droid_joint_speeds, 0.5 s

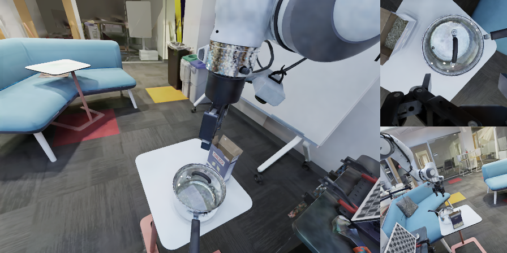R joints 23 23 22 -116 -11 136 17, 432 414 295, 0 0 -100, -55 83 0, 86. Camera 222 643 537, 66 -49 -57, -53 -84 11

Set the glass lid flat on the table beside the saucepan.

[0.02, 0.05, -0.02, -0.01, -0.02, 0.05, 0.02, 0.47]
